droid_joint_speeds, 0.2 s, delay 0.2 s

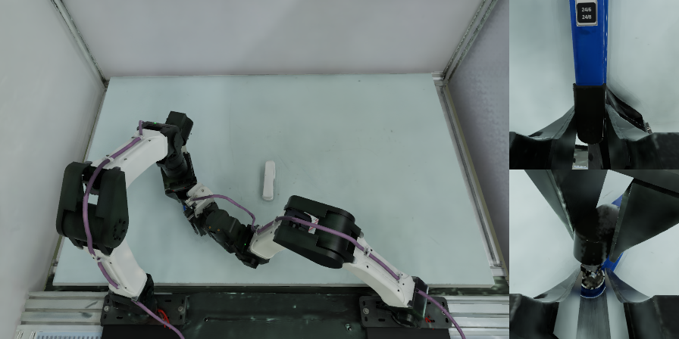R joints 69 137 69 55 21 6, 262 218 26, 66 72 -20, 73 -68 -1, 26. L joints -14 101 68 -53 -3 -29, 286 232 65, 8 3 -100, 28 -96 -1, 29. Camera -170 3 961, 51 4 -86, 2 -100 -4

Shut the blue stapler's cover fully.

[0.03, -0.16, -0.17, -0.03, 0.03, 0.03, 0.57, -0.01, 0.00, 0.00, 0.00, -0.01, -0.02, 0.69]
